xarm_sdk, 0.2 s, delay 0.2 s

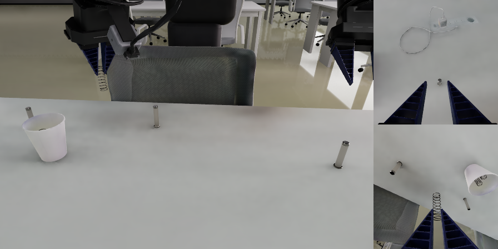R 370 -201 168, -24 -20 -95, 66 -75 -1, 15. L 420 301 172, 77 -16 -62, -21 -98 0, 39. Camera 884 7 334, -87 -5 -49, -5 100 0
right.set_servo_cartesian([369.5, -201.0, 167.6, -179.6, 18.0, 41.8])
right.set_gripper_position(127)
left.set_servo_cartesian([420.3, 300.6, 172.3, -179.6, -51.8, -12.5])
left.set_gripper_position(318)

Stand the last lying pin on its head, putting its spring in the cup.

right.set_servo_cartesian([423.2, -285.2, 157.6, -180.0, 16.7, 55.7])
right.set_gripper_position(0)
left.set_servo_cartesian([420.0, 300.4, 172.0, -179.6, -51.8, -12.5])
left.set_gripper_position(325)
